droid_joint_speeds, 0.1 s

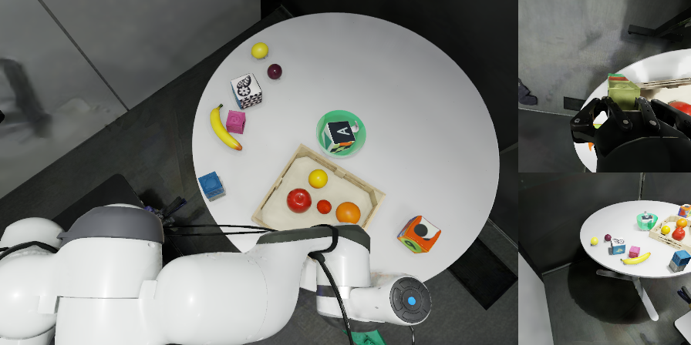R joints -39 34 -2 -102 1 136 -50, 505 -423 136, 0 0 -100, -17 99 0, 45. Camera 340 -255 1063, 18 24 -95, 78 -63 -1

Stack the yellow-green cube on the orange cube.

[0.00, 0.00, 0.00, 0.00, 0.00, 0.01, 0.00, 0.95]
